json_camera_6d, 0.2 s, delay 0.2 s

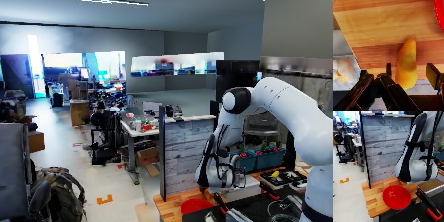R 240 470 1214, -10 78 62, -97 6 -23, 55. Camera 763, 0 -98 -22
{"arm": {"position": [0.240, 0.470, 1.214], "rotation": [0.218, 0.626, -0.749, -0.971, 0.058, -0.233], "gripper": 0.055}}

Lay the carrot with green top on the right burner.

{"arm": {"position": [0.237, 0.488, 1.229], "rotation": [0.209, 0.615, -0.760, -0.973, 0.054, -0.224], "gripper": 0.054}}
